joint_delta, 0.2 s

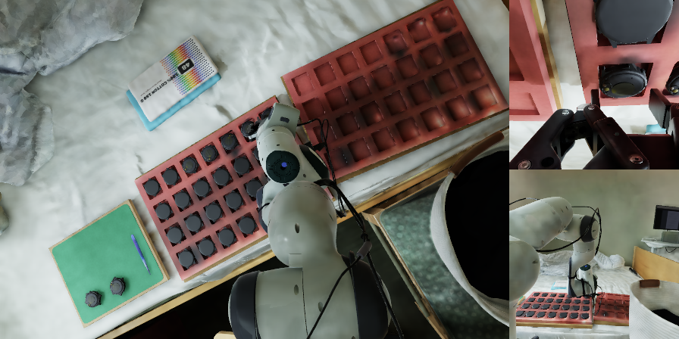R joints 6 62 1 -98 -36 196 18, 182 -702 59, 24 -49 -84, 90 44 0, 53. Camera -6 -457 1137, 20 -8 -98, -98 -2 -20

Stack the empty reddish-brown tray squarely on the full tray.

R461454537474472449491499
